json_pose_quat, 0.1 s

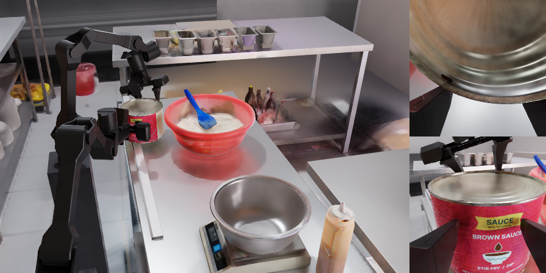R 234 296 118, 50 86 -12, 86 -51 1, 57. L 318 439 119, 23 -19 -96, -84 45 -29, 60. Camera 142 -1009 802, 23 84 -50, 96 -26 0
{"right": {"position": [0.234, 0.296, 0.118], "rotation": [0.328, -0.647, -0.373, -0.578], "gripper": 0.057}, "left": {"position": [0.318, 0.439, 0.119], "rotation": [0.052, -0.506, 0.850, -0.140], "gripper": 0.060}}

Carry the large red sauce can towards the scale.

{"right": {"position": [0.230, 0.285, 0.132], "rotation": [0.341, -0.635, -0.371, -0.585], "gripper": 0.055}, "left": {"position": [0.311, 0.419, 0.119], "rotation": [0.046, -0.505, 0.849, -0.147]}}
